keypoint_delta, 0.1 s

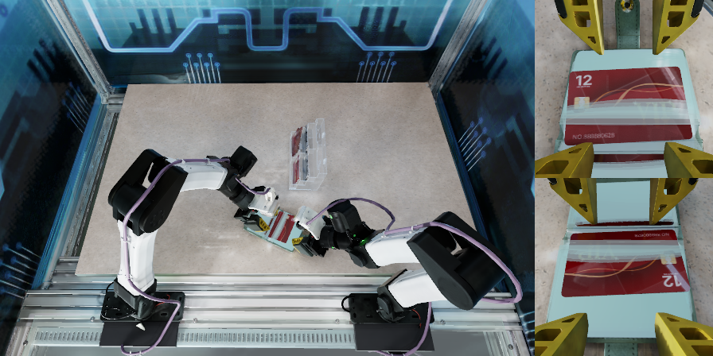R 80 914 362, -69 64 33, 43 0 90, 41. L -1 911 403, 66 68 -32, -43 0 -90, 45. Camera 933, -1 86 51, 100 1 0

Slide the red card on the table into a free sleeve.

R495501502498498496501498505 L502500499499501502496501494
